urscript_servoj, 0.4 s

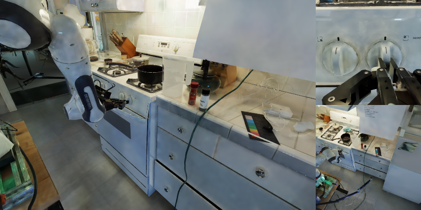R joints -55 51 39 -137 159 112 -27, 612 -27 117, 98 2 -19, 2 -100 0, 11. Camera 128 -758 565, 64 60 -48, 70 -72 2
servoj([-0.9592, 0.8920, 0.6859, -2.3836, 2.7825, 1.9625, -0.4796])
rq_move(222)

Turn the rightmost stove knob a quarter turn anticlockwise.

servoj([-0.9252, 0.8640, 0.6587, -2.3901, 2.7894, 1.9429, -0.7014])
rq_move(255)
